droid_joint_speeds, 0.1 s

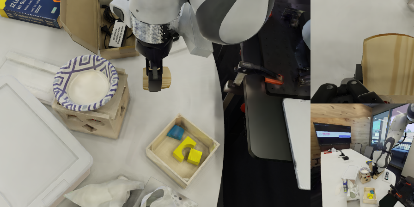R joints 14 25 0 -147 -4 173 9, 423 115 151, 1 0 -100, -13 99 0, 63. Camera 392 456 680, 4 -45 -89, -100 -8 0

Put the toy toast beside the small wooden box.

[-0.01, 0.68, 0.00, 0.31, 0.02, 0.35, -0.01, 0.74]
